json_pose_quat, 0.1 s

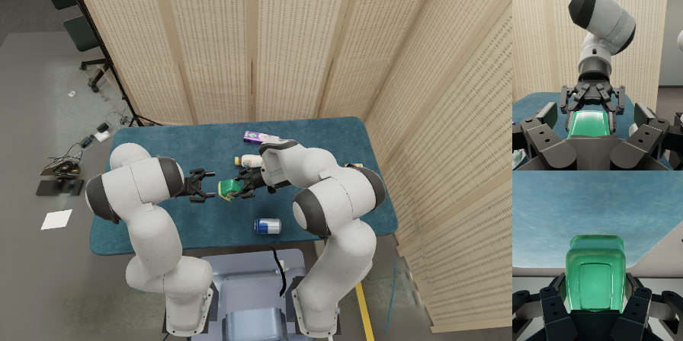R 396 84 159, -7 85 -53, -100 -9 -1, 59. L 376 163 222, 12 -99 1, -99 -12 -1, 85. Camera -190 4 1239, 53 -1 -85, 1 -100 2
{"right": {"position": [0.396, 0.084, 0.159], "rotation": [0.331, -0.646, 0.589, 0.355], "gripper": 0.059}, "left": {"position": [0.376, 0.163, 0.222], "rotation": [0.468, 0.524, -0.470, 0.535], "gripper": 0.085}}

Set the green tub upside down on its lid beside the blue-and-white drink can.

{"right": {"position": [0.375, 0.072, 0.151], "rotation": [0.258, -0.685, 0.620, 0.282], "gripper": 0.019}, "left": {"position": [0.370, 0.204, 0.227], "rotation": [0.474, 0.524, -0.474, 0.526]}}
